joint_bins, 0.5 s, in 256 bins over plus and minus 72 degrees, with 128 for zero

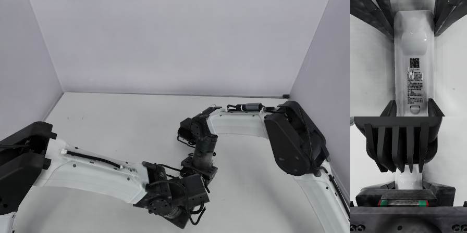R joints 45 136 104 -68 -26 73, 240 -61 15, -42 20 -89, 50 87 -4, 50. L joints -76 117 79 -36 -19 -43, 160 -10 37, 37 -17 -91, -51 -86 -4, 35. Camera -165 1 671, 76 0 -66, 1 -100 2

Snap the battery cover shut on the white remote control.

128 128 128 128 128 128 107 128 128 128 127 128 128 91
